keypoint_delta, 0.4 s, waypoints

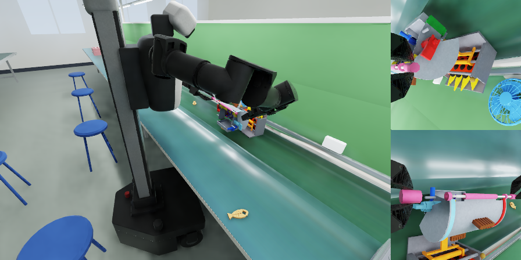R 270 451 873, -31 70 65, 90 0 43, 19. L 114 446 1182, 85 36 -38, 45 -87 20, 15. Camera 647, 0 51 86, 100 0 0

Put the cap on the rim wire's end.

R500500500511500505488500494 L503499495499504498503496500
